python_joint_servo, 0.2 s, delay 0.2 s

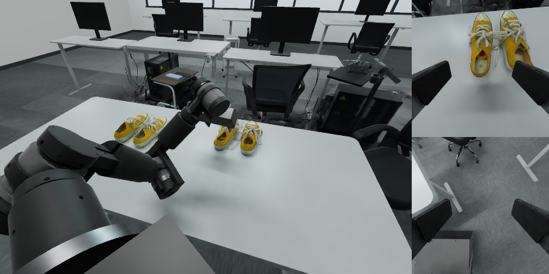R joints 144 -78 60 99 23 -113 -147, 570 -385 127, 50 0 -86, 0 -100 0, 86. L joints -124 -77 105 -107 1 109 -36, 613 530 148, 53 26 -81, 43 -90 0, 86. Torso joints 503. Base. Head 49 38. Camera 121 58 610, 53 60 -61, 75 -66 0
right.servo_j([2.507, -1.362, 1.052, 1.721, 0.401, -1.966, -2.557])
right.gripper.move(0.086)
left.servo_j([-2.172, -1.338, 1.838, -1.873, 0.024, 1.898, -0.622])
left.gripper.move(0.086)
torso.move(0.503)
base.move(0.000, 0.000, 0.000)
head.move(0.853, 0.662)

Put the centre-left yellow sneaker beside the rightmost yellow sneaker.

finish()
